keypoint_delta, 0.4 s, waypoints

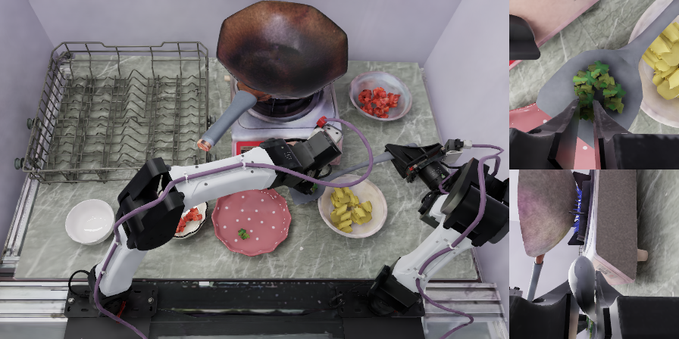R 376 832 528, -49 3 87, 16 99 5, 13. L 149 846 444, 33 80 50, 83 0 -55, 14. Camera 956, 4 87 48, 100 -4 0

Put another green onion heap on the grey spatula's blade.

R500500500502512501498488499 L500500500511500493488500507
